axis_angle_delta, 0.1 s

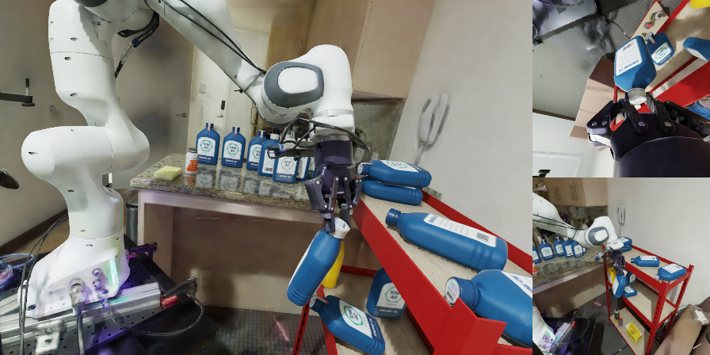R 274 -479 133, -10 -35 -93, 96 -29 1, 40. Camera -196 -661 342, 75 61 -27, 66 -74 15

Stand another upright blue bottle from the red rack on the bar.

position: 0.0 0.5 1.4; rotation: 0.11 0.34 0.93 1.2; gripper: 0.0
